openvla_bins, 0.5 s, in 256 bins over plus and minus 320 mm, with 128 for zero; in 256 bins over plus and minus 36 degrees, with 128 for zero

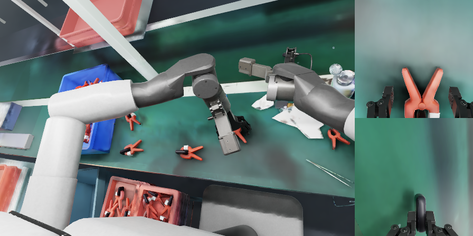R 361 -199 705, 42 -52 75, -10 -84 -52, 11. L 185 55 695, 47 57 68, -88 32 34, 64. Camera 710, -44 -35 -83

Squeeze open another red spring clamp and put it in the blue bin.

129 128 129 129 128 128 80 132 135 131 129 128 127 132
